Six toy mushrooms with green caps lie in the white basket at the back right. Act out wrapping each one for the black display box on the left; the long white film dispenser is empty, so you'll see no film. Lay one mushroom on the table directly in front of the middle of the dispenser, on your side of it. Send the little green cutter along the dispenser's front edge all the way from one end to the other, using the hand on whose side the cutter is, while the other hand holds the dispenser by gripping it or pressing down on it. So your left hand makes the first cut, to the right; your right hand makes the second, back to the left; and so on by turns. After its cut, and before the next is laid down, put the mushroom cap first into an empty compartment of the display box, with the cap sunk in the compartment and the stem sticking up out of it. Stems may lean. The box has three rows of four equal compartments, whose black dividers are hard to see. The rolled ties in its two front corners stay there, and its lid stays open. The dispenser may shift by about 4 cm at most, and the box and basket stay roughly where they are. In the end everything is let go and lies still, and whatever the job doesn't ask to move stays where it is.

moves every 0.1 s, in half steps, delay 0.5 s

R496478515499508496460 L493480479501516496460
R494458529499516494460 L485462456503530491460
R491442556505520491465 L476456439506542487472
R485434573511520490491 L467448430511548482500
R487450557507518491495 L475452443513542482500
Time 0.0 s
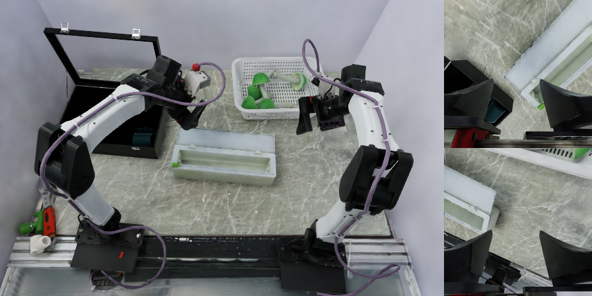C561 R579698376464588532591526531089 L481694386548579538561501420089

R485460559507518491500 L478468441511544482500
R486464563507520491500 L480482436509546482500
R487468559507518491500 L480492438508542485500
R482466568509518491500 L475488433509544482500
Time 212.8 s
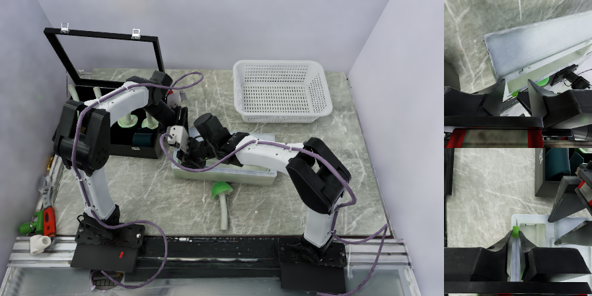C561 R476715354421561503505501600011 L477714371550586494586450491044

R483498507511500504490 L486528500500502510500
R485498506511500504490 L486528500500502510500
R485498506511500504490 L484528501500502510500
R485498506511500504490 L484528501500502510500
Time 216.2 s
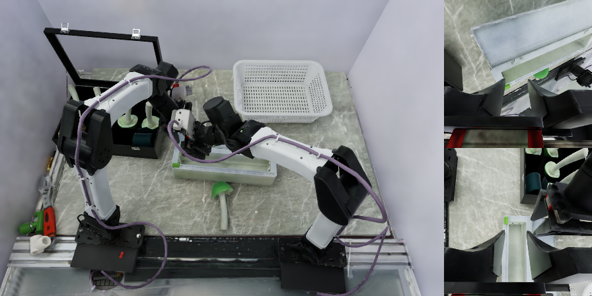C561 R480694358418556512506489599041 L478706370544589490587455482044

R596500491476526490500 L503480483509536509500
R599510497476530488500 L503482481511538508500
R590514496476530490500 L500486486509534509500
R597516497476534490500 L501486482511536508500
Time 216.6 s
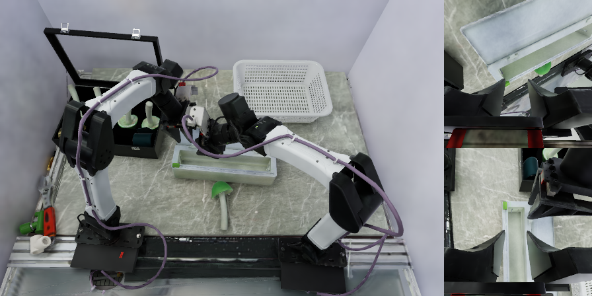C561 R492693359421560513511492599041 L479703368542590489585457470044

R601518496474534490500 L503486483511538508500
R592520492474532490500 L500488486511534506500
R598522493474534490500 L503486483511536506500
R599524488474534490500 L501488484511536508500
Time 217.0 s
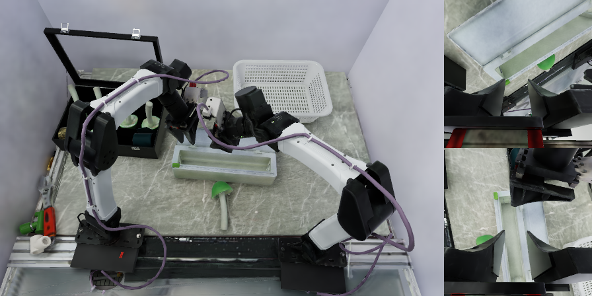C561 R503689363424561521522493597041 L481702366538591486579460454044

R593522483474530492500 L500486486511532508500
R599520488474534492500 L504486485511536508500
R599520486475534494500 L503486483511538508500
R590522482475532494500 L500486488511534508500
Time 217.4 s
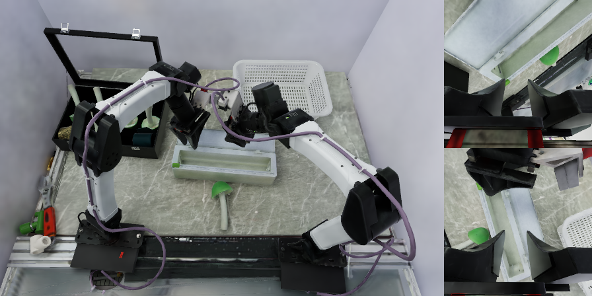C561 R514689368429564531536495593041 L484702364534593484571464440044

R596522481477534494500 L501488484511536508500
R596522479477536494500 L501488484511536508500
R589522476477532496500 L500488488511532508500
R594524477475534496500 L502486486511534506500
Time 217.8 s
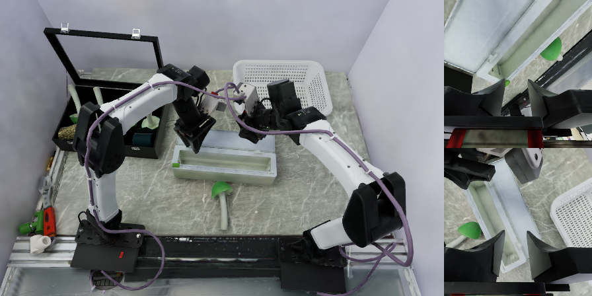C561 R526690373436567538549496587041 L486703361529594483561468428044

R596528477475536498500 L502488486511536508500
R587528474477532498500 L500486488511534508500
R589530474477534498500 L504486485511538508500
R589534474477536498500 L503486483513540508500
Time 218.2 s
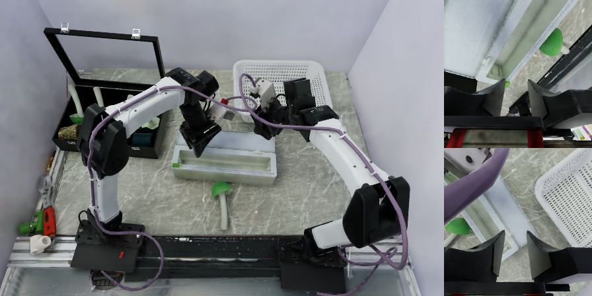C561 R539691376445569546561497579041 L488703358524596483548473417044

R574532470478532499500 L500486488511534508500
R572542466476530502500 L501486484511538508500
R565552461476528502500 L501486484513540508500
R548548460476522504500 L505488481514546510500
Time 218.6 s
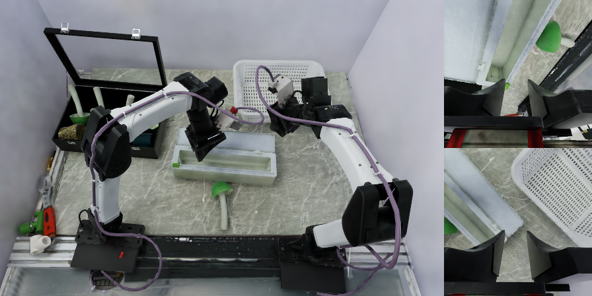C561 R552692380454572552572497569041 L490703356519597483535477409044

R529538463481516505500 L508488476516550510500
R509522468485510506500 L506488477516552510500
R503520467485508506500 L507488479516552510500
R503520467485508506500 L505488479516550512500
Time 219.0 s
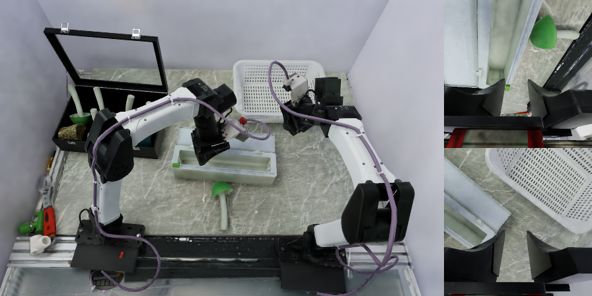C561 R563694381463574556581496559041 L493704353514598485518482403044

R503520467485508506500 L503488479516550512500
R503518469487506506500 L503488479516550512500
R502510475488504504500 L501490480516552512500
R499502482492502503500 L501490480516552512500
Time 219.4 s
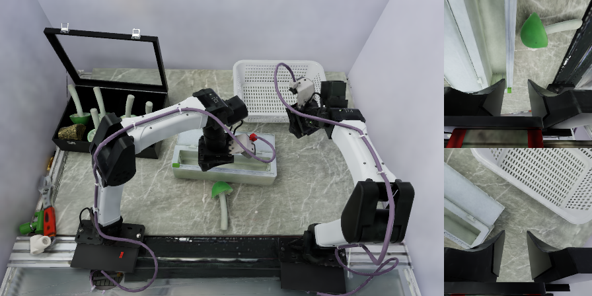C561 R568697380466576556584497554041 L496704348508599488495488401044

R496496488 L499492478516552514500
R497492494 L499494478516552514500
R498492498 L499496478518552513500
R496494503 L499496480518550513500
